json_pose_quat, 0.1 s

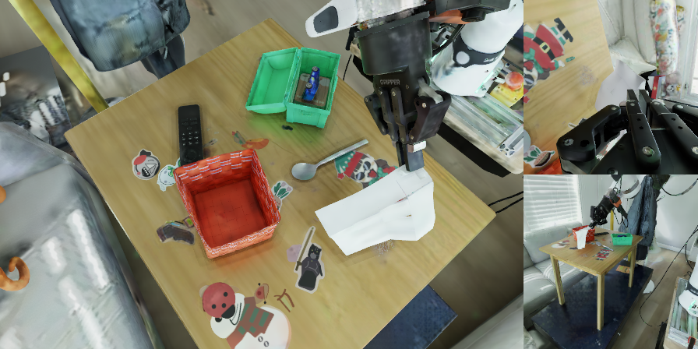R 595 136 169, 23 70 -68, 23 64 73, 10. Camera 873 178 550, -28 -34 -90, -77 64 0
{"arm": {"position": [0.595, 0.136, 0.169], "rotation": [0.059, 0.152, 0.903, 0.397], "gripper": 0.010}}

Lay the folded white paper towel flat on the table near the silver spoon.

{"arm": {"position": [0.545, 0.116, 0.131], "rotation": [0.060, 0.152, 0.911, 0.379], "gripper": 0.000}}
